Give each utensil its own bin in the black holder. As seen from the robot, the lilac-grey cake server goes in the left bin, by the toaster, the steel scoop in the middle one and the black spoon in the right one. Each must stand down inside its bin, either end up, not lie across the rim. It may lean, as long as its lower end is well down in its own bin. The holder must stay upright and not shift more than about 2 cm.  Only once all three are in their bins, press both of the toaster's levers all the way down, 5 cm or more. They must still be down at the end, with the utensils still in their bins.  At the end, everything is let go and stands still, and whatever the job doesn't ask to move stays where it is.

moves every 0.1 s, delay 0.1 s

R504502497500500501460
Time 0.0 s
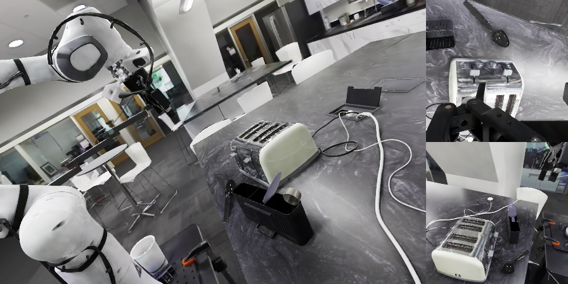C518 R446524436506594532447475581088e351461335

R507505493500500502460
R517511484501499504460
R526517477501498506467
R524515480501498505477
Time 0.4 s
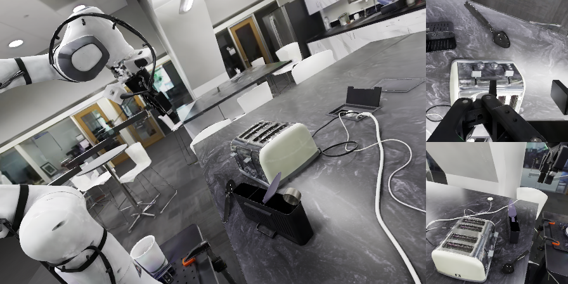C518 R448525433504594533448474581061e352461335

R527517478501497506487
R528518477501497506500
R531519473501497507500
R534521470502497507500
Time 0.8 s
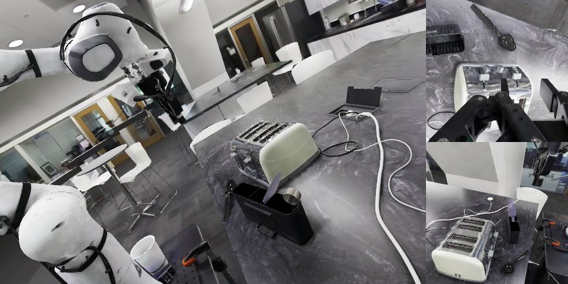C518 R455530427498594535449469580042e357459336

R535521469502496508500
R535520470501496508500
R536519471501496509500
R536518472501496509500
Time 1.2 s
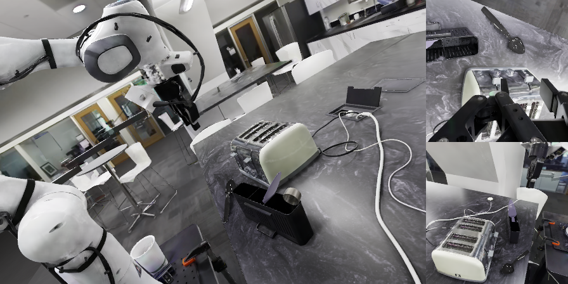C518 R464538417491593537449464579042e364456338

R537518472501496509500
R538518472502496509500
R538518472502496509500
R538518473502496510500
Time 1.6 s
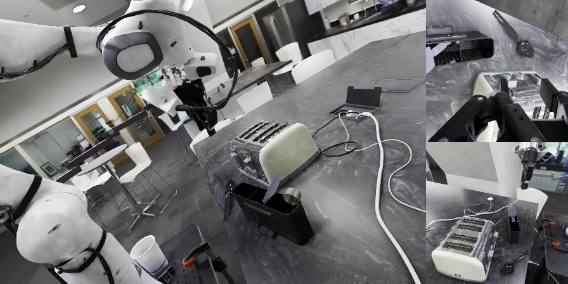C518 R474544408484591537451460577042e375453343

R538518473503496510500
R539518474503496510500
R540519474503496509500
R540519473503496509500
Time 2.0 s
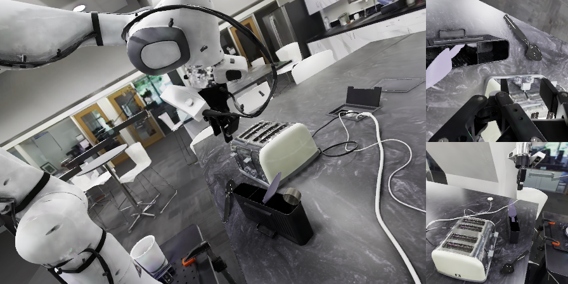C518 R483550399475589538452454575042e388452348

R540519473503496509500
R540519473503497510500
R541519473503497510500
R541519473503497509500
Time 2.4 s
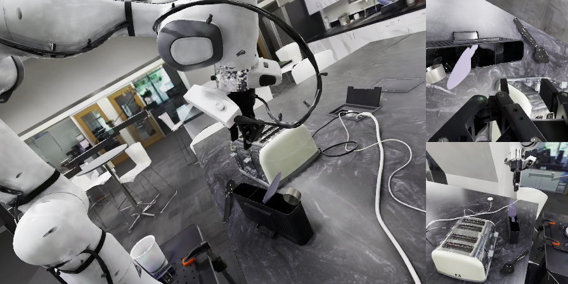C518 R492557390468586539455449573042e403453354

R540518475503496508500
R532513482503497507500
R528510485503497506500
R524507488503497505500
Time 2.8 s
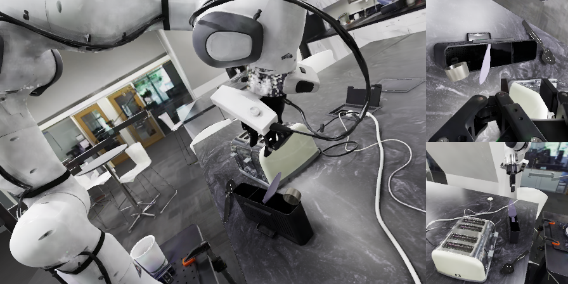C518 R501563383461583540457445572042e417458359

R522505489503498504500
R520503490503498504500
R517502491503499503500
R515501493502499503500
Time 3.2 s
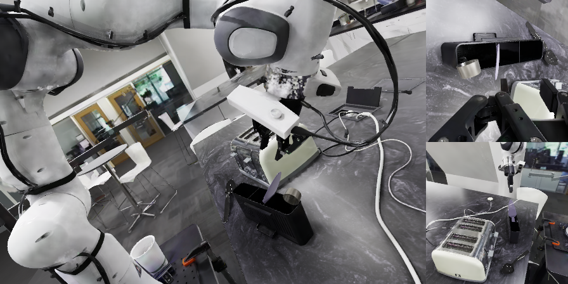C518 R505566379457581540458443571042e425462361

R514500494502499502500
R513500494502499502500
R512500494503499502500
R511500494503499502500
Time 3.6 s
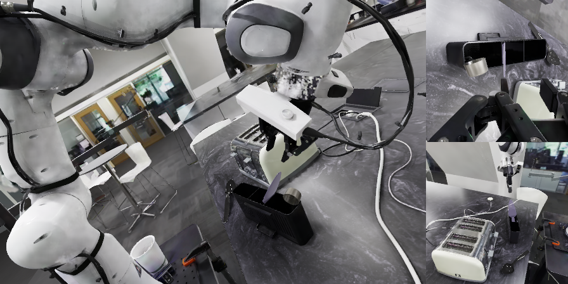C518 R508567377455580539459443571042e429464361

R509499496503499502500
R508497498503499502500
R507496500
R506495501
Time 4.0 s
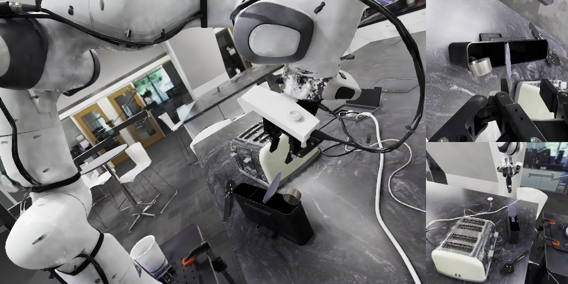C518 R509568376454579540460441570042e432466362

R505495500
R504496500
R504497500
R503498500
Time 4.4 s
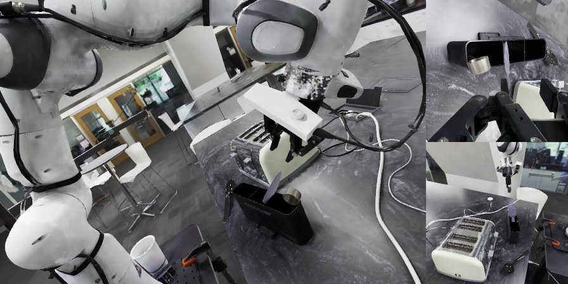C518 R510567376453579541460440569042e433466362

hold
hold
hold
hold
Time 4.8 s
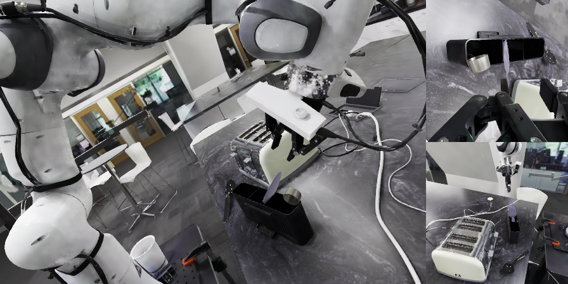C518 R511567376453578541460439569042e434467362

hold
R498503501
R497507503
R494516507499500500500
R491524510
R487534515498501500500
R485539517
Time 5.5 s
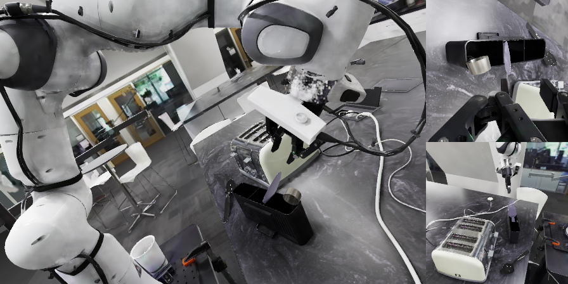C518 R510570377452577541461439569042e434468362

R487531514
R486527513
R487523511
R487521511
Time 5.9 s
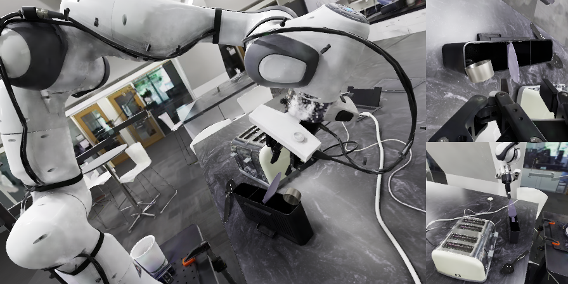C518 R506579381451577541461439569042e435468364

R489516509
R490514508
R491512507
R491512507
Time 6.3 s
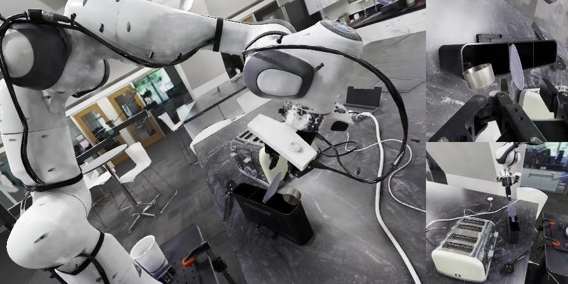C518 R504583383451577541462439569042e435468365

R491511507
R491511507
R492510507
R492510507
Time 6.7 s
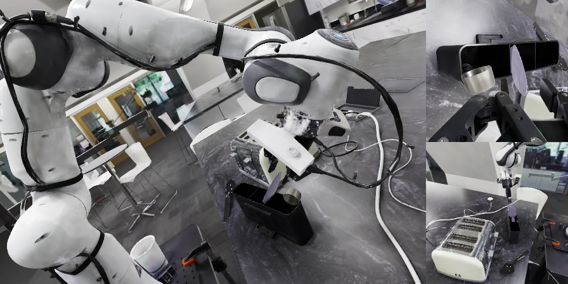C518 R503586384451577541462439569042e435468365

R493508505
R494506504
R495505503
R496504503
